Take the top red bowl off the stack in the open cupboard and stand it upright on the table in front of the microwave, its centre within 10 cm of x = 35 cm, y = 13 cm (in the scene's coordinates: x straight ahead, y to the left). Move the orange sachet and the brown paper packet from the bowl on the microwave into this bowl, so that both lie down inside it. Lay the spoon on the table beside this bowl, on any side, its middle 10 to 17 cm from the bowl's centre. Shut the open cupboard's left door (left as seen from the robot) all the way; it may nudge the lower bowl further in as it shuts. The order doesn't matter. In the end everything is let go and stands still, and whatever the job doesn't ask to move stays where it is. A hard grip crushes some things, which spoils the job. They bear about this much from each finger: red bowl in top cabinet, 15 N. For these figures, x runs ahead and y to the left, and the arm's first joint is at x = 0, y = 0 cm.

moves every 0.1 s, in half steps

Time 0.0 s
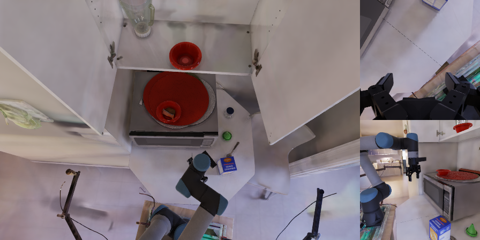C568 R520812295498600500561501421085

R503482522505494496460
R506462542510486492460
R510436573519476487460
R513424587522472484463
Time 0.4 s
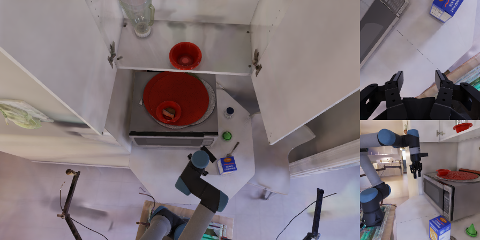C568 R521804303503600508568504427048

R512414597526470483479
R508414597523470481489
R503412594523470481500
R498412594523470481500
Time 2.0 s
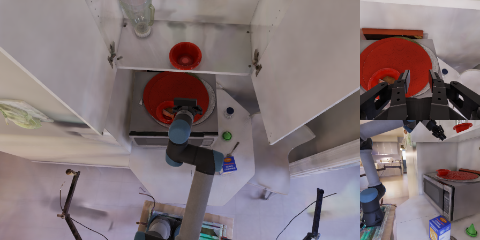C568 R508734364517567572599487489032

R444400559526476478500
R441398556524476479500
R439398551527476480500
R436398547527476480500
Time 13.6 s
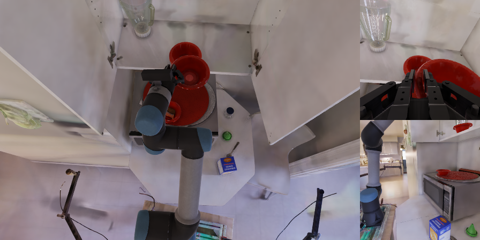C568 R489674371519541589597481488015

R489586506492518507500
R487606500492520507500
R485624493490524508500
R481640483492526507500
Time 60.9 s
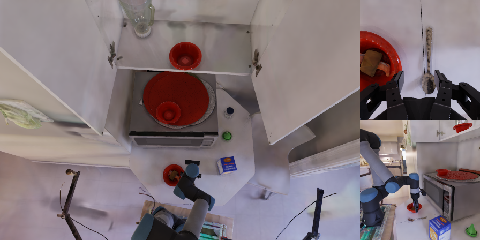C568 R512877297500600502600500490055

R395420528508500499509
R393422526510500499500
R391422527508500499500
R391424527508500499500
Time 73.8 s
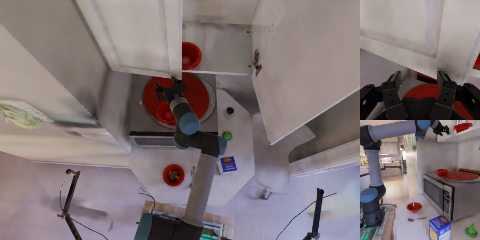C568 R480721386463534587592500539059

R503496514
R502496512
R502498512500498500500
R501498510
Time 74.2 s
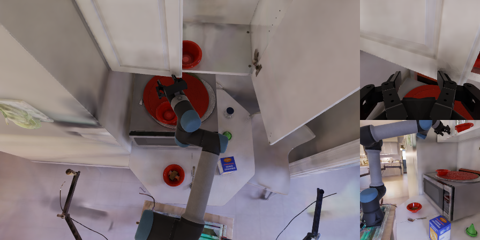C568 R480721388462534586592500540059

R501498510
R501498508
R501500508500498500500
R501498508
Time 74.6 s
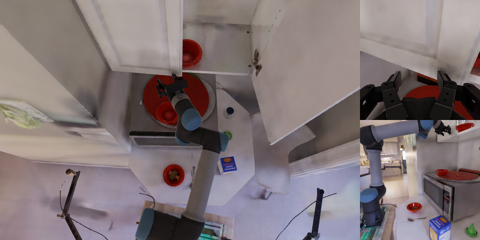C568 R481721390461534586591501541059

R501498508
R500498506
R500500506501498497500
R500498506
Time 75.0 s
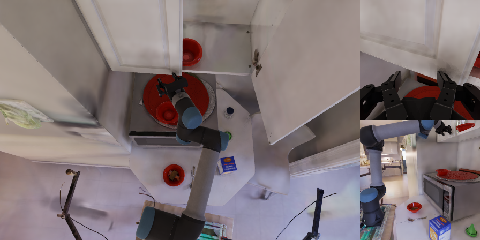C568 R481721391461534585591500542059

R500498506
R502498506
R502498506
R500498506500498500500
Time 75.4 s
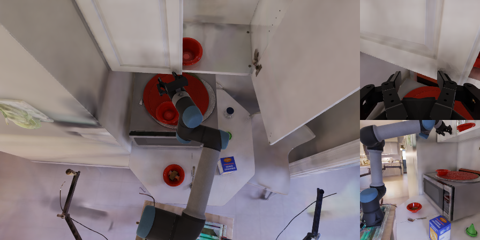C568 R481721392461534585591500542059

R500498506
R500498506
R501498504
hold
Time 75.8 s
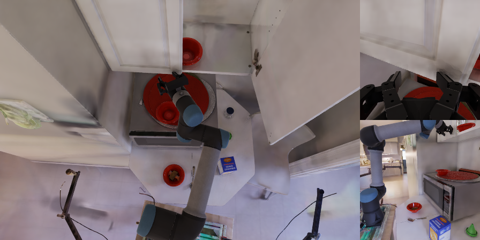C568 R481721393460534585590500543059

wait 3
R504484480
R507472459
R511452428500500500525
R512442413500500500525
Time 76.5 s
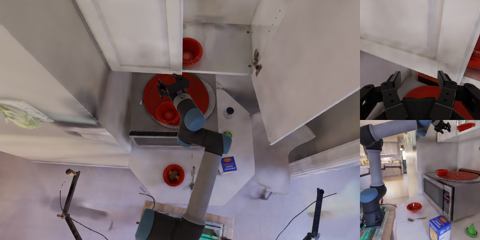C568 R482715385460534585590500543067

R515434402500500500525
R515436404500500500512
R510460437
R503482472
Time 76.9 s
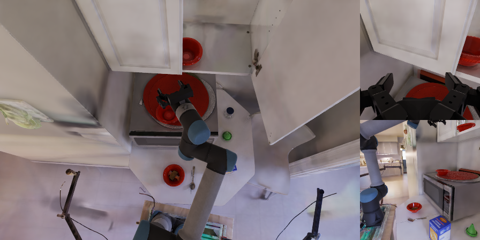C568 R485706371460534585590500543085

hold
hold
hold
hold
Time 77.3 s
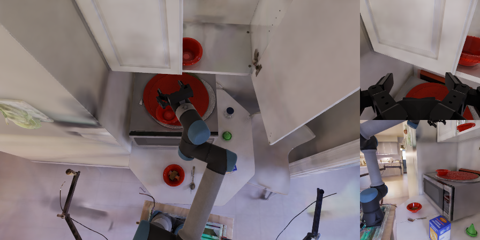C568 R485706371460534585590500543085

hold
hold
hold
hold
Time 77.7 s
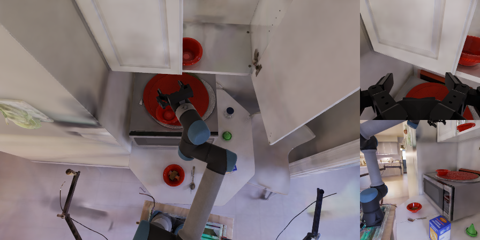C568 R485706371460534585590500543085

hold
hold
hold
hold
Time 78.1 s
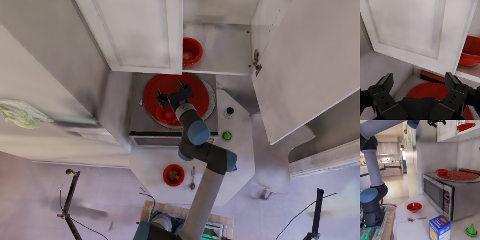C568 R485706371460534585590500543085

done
